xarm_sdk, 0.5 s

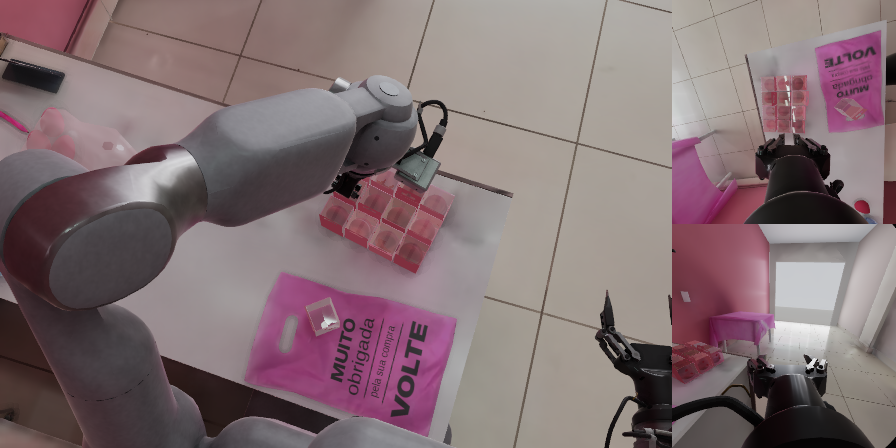R 420 -332 147, 94 23 -27, 25 -97 2, 88. L 452 120 154, 11 10 -99, -98 16 -9, 19. Camera 104 26 1110, 28 9 -96, 32 -95 0
right.set_servo_cartesian([420.4, -332.5, 146.6, 174.9, -74.5, 19.2])
right.set_gripper_position(850)
left.set_servo_cartesian([451.7, 120.1, 153.9, -174.6, 6.5, -98.6])
left.set_gripper_position(182)

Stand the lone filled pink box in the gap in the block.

finish()
